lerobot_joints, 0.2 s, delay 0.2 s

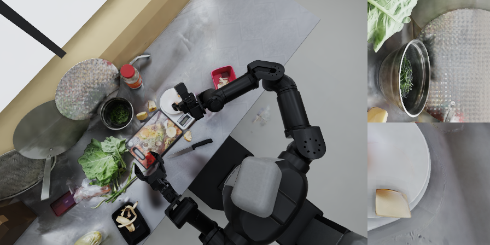R joints -81 -43 97 -108 -134 -1 -74, 529 -153 86, 48 -14 -87, -29 -96 0, 74. L joints 20 7 5 -140 7 40 -7, 483 217 144, 95 -16 -26, -17 -99 0, 92. Camera 341 45 1191, 8 -10 -99, -77 -63 0
{"right_j1.pos": -81.4, "right_j2.pos": -43.2, "right_j3.pos": 97.1, "right_j4.pos": -107.7, "right_j5.pos": -134.1, "right_j6.pos": -0.9, "right_j7.pos": -74.2, "right_grip.pos": 80, "left_j1.pos": 20.0, "left_j2.pos": 6.8, "left_j3.pos": 4.7, "left_j4.pos": -139.6, "left_j5.pos": 7.2, "left_j6.pos": 40.1, "left_j7.pos": -7.3, "left_grip.pos": 100}

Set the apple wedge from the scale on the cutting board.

{"right_j1.pos": -83.0, "right_j2.pos": -44.1, "right_j3.pos": 98.0, "right_j4.pos": -106.5, "right_j5.pos": -135.4, "right_j6.pos": -1.0, "right_j7.pos": -73.8, "right_grip.pos": 81, "left_j1.pos": 20.0, "left_j2.pos": 6.8, "left_j3.pos": 4.7, "left_j4.pos": -139.6, "left_j5.pos": 7.2, "left_j6.pos": 40.1, "left_j7.pos": -7.3, "left_grip.pos": 100}
